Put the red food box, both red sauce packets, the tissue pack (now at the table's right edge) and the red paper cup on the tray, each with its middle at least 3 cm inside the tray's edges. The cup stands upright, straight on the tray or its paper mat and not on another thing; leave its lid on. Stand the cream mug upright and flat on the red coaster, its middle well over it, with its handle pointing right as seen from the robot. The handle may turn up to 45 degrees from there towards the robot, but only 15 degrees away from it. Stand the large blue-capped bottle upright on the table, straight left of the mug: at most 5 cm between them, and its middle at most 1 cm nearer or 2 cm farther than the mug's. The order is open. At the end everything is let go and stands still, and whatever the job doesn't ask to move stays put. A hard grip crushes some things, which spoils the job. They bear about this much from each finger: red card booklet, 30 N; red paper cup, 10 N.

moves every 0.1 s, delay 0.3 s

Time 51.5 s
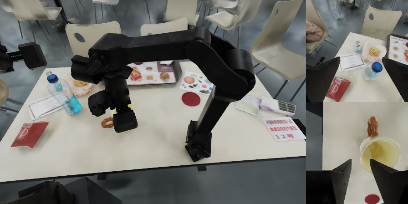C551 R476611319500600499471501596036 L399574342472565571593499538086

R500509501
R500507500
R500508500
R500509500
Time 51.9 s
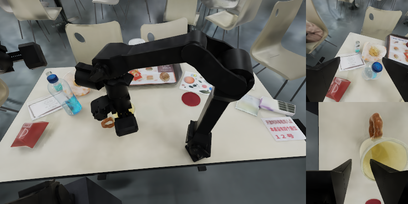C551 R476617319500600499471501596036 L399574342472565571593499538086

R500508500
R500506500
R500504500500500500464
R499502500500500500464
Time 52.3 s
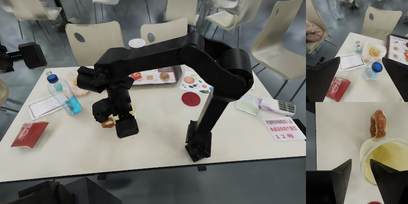C551 R476620319500600499471501596036 L399574342472565571593499538086

R500500500500500500479
R500500500500500500495
R500500500500500500495
R500500500500500500495
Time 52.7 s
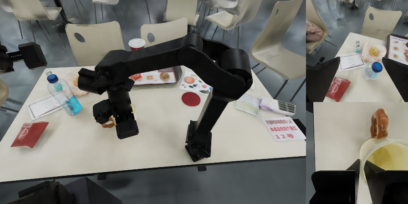C551 R476621319500600500471500596005 L399574342472565571593499538086

R501498500
R500496500
R499493500
R499491500
R499489500
R499488500
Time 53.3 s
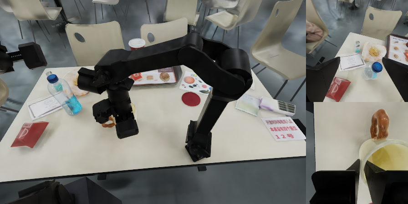C551 R476620319500600500471501596005 L399574342472565571593499538086

R500488500
R499488501
R499493501
R499497500
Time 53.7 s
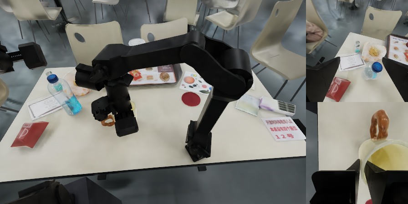C551 R476617319501600499471501596005 L399574342472565571593499538086

hold
hold
R499498501
R499498501
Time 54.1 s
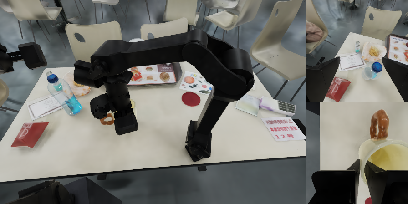C551 R476614319501600499471501596005 L399574342472565571593499538086

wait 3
R500500500500501500495
R501500503500504500495
R502500507500509500495
R503500512500514500495
R504500516500518500495
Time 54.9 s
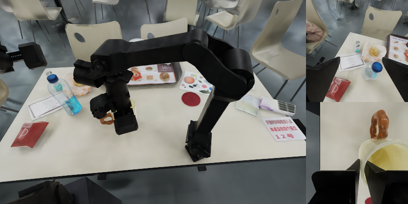C551 R476614319500600499472501596005 L399574342472565571593499538086

R505500519500522500495
R508501521500526500495
R510501524500530500495
R512500527500532500495
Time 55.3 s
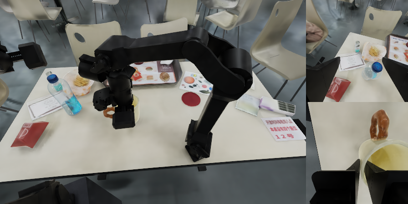C551 R477614324500600499492501600005 L399574342472565571593499538086

R514501529499535500495
R516500529500538500495
R519501530500540500495
R521501530500541501495
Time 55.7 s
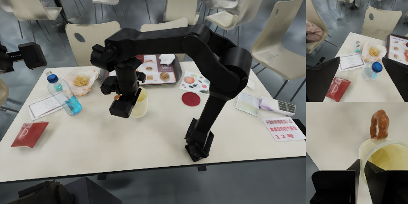C551 R482614334500600499533501594005 L399574342472565571593499538086

R524501531499543500495
R527501530499545500495
R529501529500546500495
R531501528500546500495
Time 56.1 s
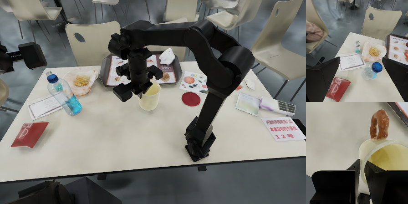C551 R490615346499600499578501562005 L399574342472565571593499538086

R533501526500546500495
R535501524500546500495
R537501522499546500495
R537501520500545500495
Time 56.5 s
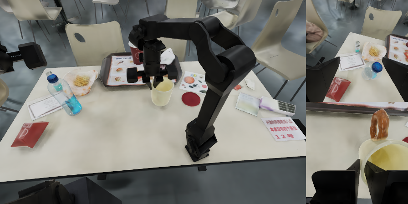C551 R502615358499600500600501504005 L399574342472565571593499538086

R537501517500544501495
R537501513499542501495
R537501512499541500495
R535500510500539500495
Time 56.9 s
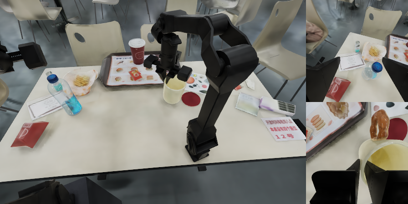C551 R516615366499600500583501444005 L399574342472565571593499538086

R534501508500537500495
R532501505500534500495
R530501504500531500495
R526501502500528500495
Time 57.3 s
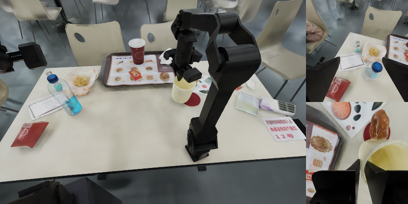C551 R531615370499600500540500408005 L399574342472565571593499538086

R523500501500524500495
R520501500500520500495
R516501500500516501495
R511501499499512501495
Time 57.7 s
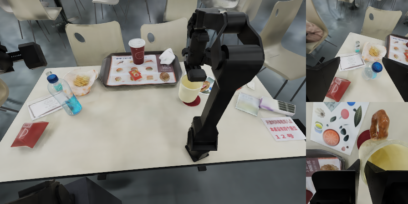C551 R543616371499600501495501400005 L399574342472565571593499538086

R506500500499507500495
R502500500
hold
hold
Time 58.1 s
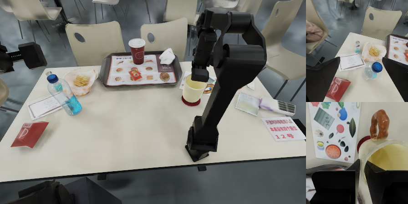C551 R548616371500600501479501402005 L399574342472565571593499538086

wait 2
R500505500
R500510500
R500510499
R500508500
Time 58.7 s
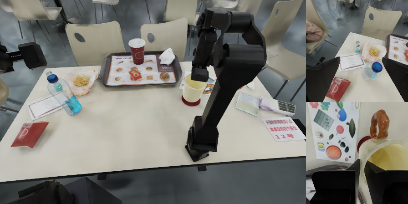C551 R548616371500600500477500403005 L399574342472565571593499538086

R500506500
R500505500
R500502500500500500529
R500502499500500500529
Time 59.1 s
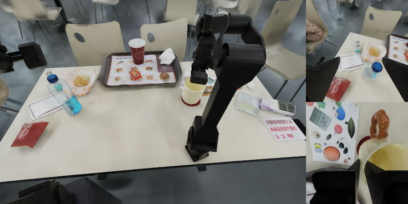C551 R548619371500600500477500403005 L399574342472565571593499538086

R500501499500500500525
hold
R499495500
R500490500
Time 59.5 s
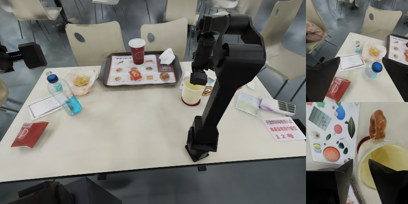C551 R548620371500600501477500403033 L399574342472565571593499538086

R500488500
R500488499
R500487500
R500487500
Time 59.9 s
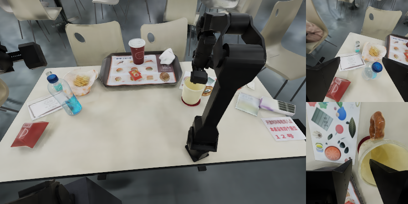C551 R548618371500600501477501403034 L399574342472565571593499538086

R500488500
R501488500
R500487500500500500521
R500486500500500500521
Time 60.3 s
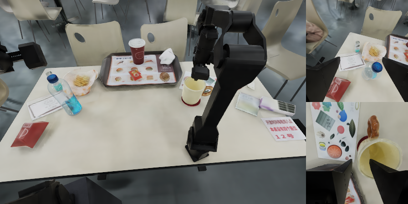C551 R548612371500600501477500403034 L399574342472565571593499538086

R500492499500500500511
R500498500
hold
hold
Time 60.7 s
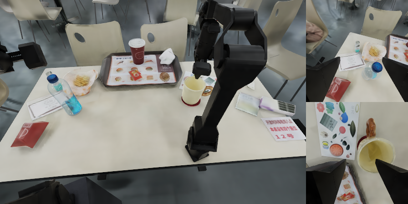C551 R548608371500600501477500403055 L399574342472565571593499538086

hold
L516516499496505499500
L545545493488514497500
L552554489486517496500
L529531492492510498500
L507507498
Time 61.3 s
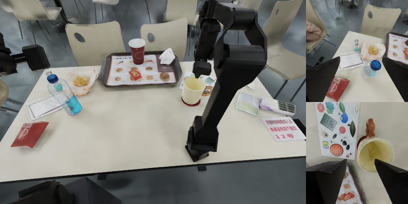C551 R548608371500600501477500403055 L407581341478570568595500531086

hold
hold
hold
L499502504500500500472
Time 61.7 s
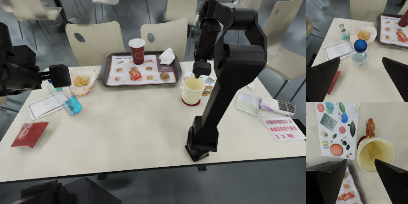C551 R548608371500600501477500403055 L415589339486575565598499522086

L498505509500500500472
L497506511500500500484
L497507511500500500506
L497507512
L498506511
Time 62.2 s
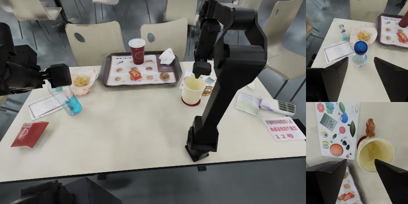C551 R548608371500600501477500403055 L414590341486575565598499522055

L498504507
L498503506
L498504508
L498504507
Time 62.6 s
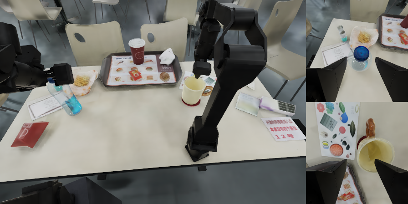C551 R548608371500600501477500403055 L413592345486575565598500522057

L499503506
L499502505
L499502503500499500460
L499501501500499500460
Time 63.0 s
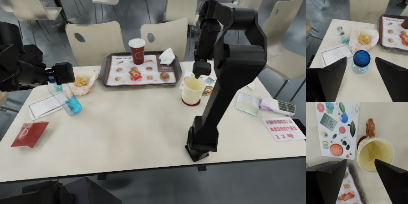C551 R548608371500600501477500403055 L413594348486575565598500522057

L499501500500500500470
L500501500500500500486
L500499500500500500486
L500497500500500500486
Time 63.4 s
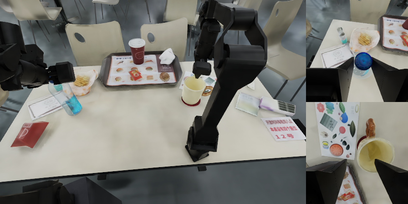C551 R548608371500600501477500403055 L412594349485575565598500522029

L500493500
L500490500
L500489500
L500488501
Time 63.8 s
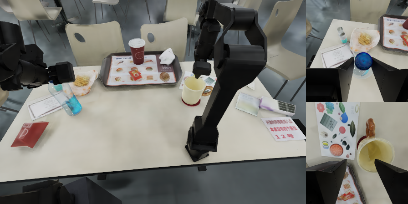C551 R548608371500600501477500403055 L412594349485575564598500522029

L500488500
L500488500
L500493500
L500496501
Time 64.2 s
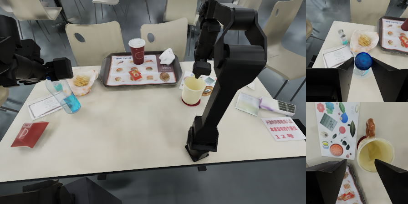C551 R548608371500600501477500403055 L412590349485575564598500522029

hold
hold
hold
hold
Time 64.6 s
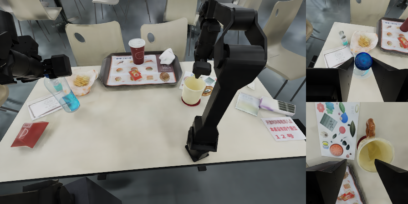C551 R548608371500600501477500403055 L412588349485575564598500522029

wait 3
L505499504500502500490
L519496515500507500490
L540493529500513500490
L562490539500519500490
L584491543500524500490
L603493541500527500490
L617495532500529500490
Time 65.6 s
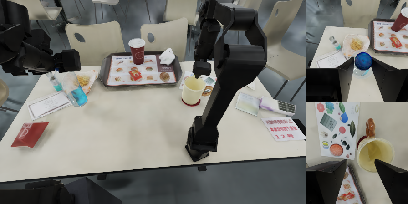C551 R548608371500600501477500403055 L423586357493575566600500510029

L626499519500529500490
L627502504500528500490
L619505491500526500490
L602507482500522500490
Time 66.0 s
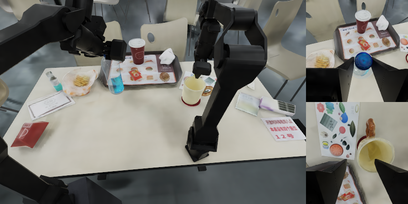C551 R548608371500600501477500403055 L465584371518575564596500473029

L578507481500516500490
L546505486500510500490
L518502494500504500490
hold
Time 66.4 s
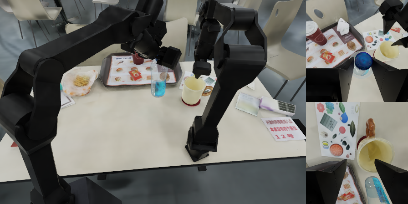C551 R548608371500600501477500403055 L511586366539575554581500442029

hold
hold
hold
hold
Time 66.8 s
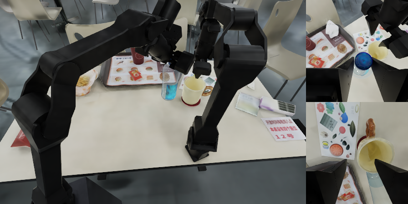C551 R548608371500600501477500403055 L519587364542575551578499437029

hold
L500506501
L500510501
L499514501
L500514501
L500510501
L500508501
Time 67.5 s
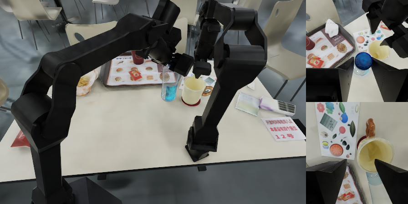C551 R548608371500600501477500403055 L519590364542575551578499437029

L500506500
L500504500
L500503500500500500528
L500504500499500501528
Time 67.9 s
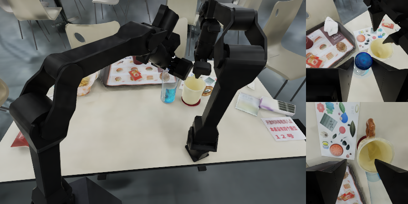C551 R548608371500600501477500403055 L518594364542575552578500437029

L500504500499500501522
L500502499
L497499496
L494497493
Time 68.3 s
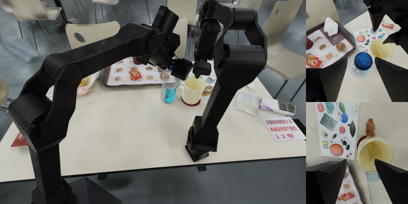C551 R548608371500600501477500403055 L519594364542575552578500437056

L493494491
L493493491
L493494491
L493495491
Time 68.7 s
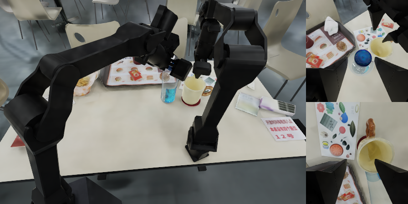C551 R548608371500600501477500403055 L517593363542575551578500437054

L493495491499500500532
L493495491499500500532
L496497494500500500518
L498500497
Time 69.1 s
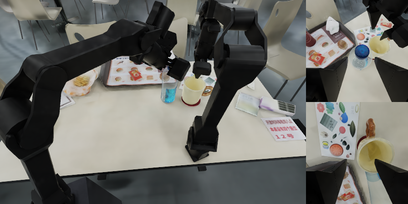C551 R548608371500600501477500403055 L515590360542575552578500437061

hold
hold
hold
hold
